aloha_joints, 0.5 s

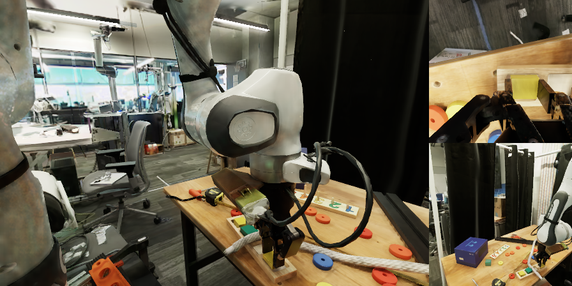R joints -14 10 -3 -158 3 170 1, 374 -116 34, 1 0 -100, 36 93 1, 31. Camera 54 -315 338, 65 73 -21, 75 -67 -2
[-0.239, 0.172, -0.057, -2.757, 0.055, 2.960, 0.021, 0.37]

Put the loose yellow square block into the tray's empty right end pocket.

[-0.240, 0.205, -0.057, -2.732, 0.058, 2.962, 0.015, 0.00]
